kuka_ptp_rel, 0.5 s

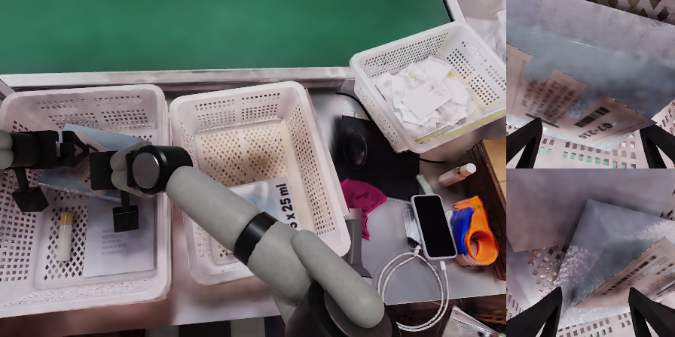R joints -48 8 -60 -69 -76 -32 -38, 523 108 137, 34 36 -87, -15 93 32, 56. L joints -65 20 -82 -36 -79 -37 7, 566 221 137, 36 -21 -91, 6 98 -20, 82. Camera 300 -105 726, 34 -9 -94, -6 -100 7

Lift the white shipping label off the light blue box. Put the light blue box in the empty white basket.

R: PTP_REL {A1 0.55, A2 -4.80, A3 2.15, A4 6.49, A5 -3.10, A6 -1.82, A7 4.33}
R: GRIP(56.3)
L: PTP_REL {A1 -0.31, A2 3.96, A3 -0.79, A4 -8.04, A5 2.75, A6 1.82, A7 -2.95}
L: GRIP(82.5)
